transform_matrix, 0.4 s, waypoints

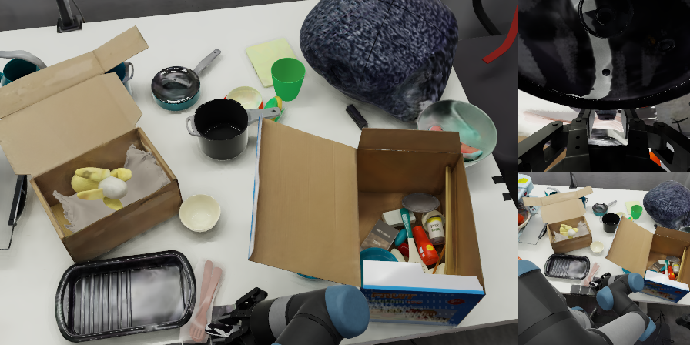R 336 86 23, 21 64 -74, -95 31 0, 32. Camera 3 67 1052, 54 -7 -84, -12 -99 0
matrix: -0.231 -0.950 0.210 0.336 -0.705 0.312 0.637 0.086 -0.671 -0.001 -0.741 0.023; gripper: 0.032

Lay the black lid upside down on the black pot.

matrix: -0.273 -0.946 0.172 0.337 -0.927 0.307 0.217 0.087 -0.258 -0.100 -0.961 0.027
